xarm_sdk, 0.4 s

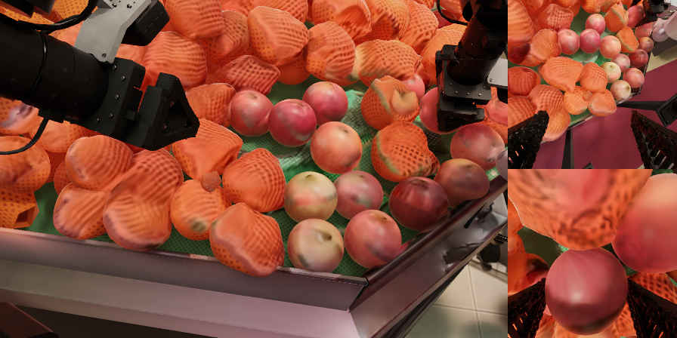R 458 -270 74, 20 -2 -98, -97 11 -20, 84. L 225 135 254, 44 -44 -78, -47 -85 21, 94. Camera -77 -1 548, 63 7 -78, 8 -100 -3
right.set_servo_cartesian([457.6, -269.8, 74.0, -168.4, 0.3, -96.6])
right.set_gripper_position(755)
left.set_servo_cartesian([225.0, 135.2, 254.3, 164.6, -36.0, -19.7])
left.set_gripper_position(850)

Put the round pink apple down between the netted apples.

right.set_servo_cartesian([442.3, -264.0, 51.7, -172.3, 1.5, -99.9])
right.set_gripper_position(663)
